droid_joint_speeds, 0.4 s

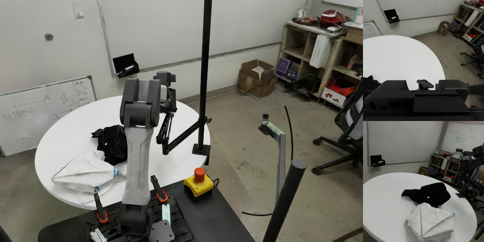R joints -30 123 92 -7 2 -6, 484 -294 224, 66 -42 -63, -46 -88 11, 20. Camera -391 38 847, 74 -33 -58, -41 -91 0

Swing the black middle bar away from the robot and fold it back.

[-0.13, 0.02, 0.04, -0.18, 0.33, 0.36, 1.00]
